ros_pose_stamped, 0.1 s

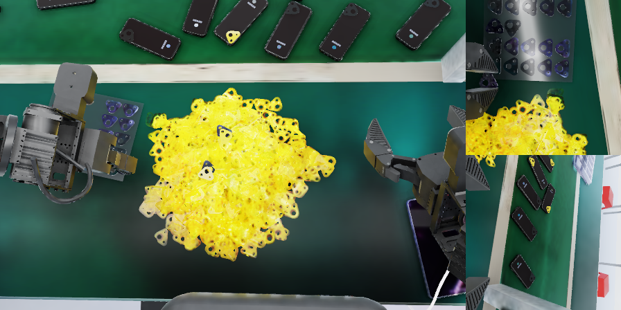R 372 -225 139, 80 14 -58, 18 -98 0, 108. L 308 235 44, 4 -8 -100, -17 -98 7, 21. Camera 153 3 870, 20 5 -98, 1 -100 -4
right_pose: {position: {x: 0.3724, y: -0.2248, z: 0.1393}, orientation: {x: -0.886, y: -0.080, z: -0.454, w: 0.040}}
right_gripper: {position: 0.1078}
left_pose: {position: {x: 0.3079, y: 0.2350, z: 0.0445}, orientation: {x: 0.996, y: -0.084, z: 0.022, w: 0.037}}
left_gripper: {position: 0.0215}

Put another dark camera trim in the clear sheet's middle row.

left_pose: {position: {x: 0.3550, y: 0.2838, z: 0.0410}, orientation: {x: 0.995, y: -0.097, z: 0.010, w: 0.008}}
left_gripper: {position: 0.0113}
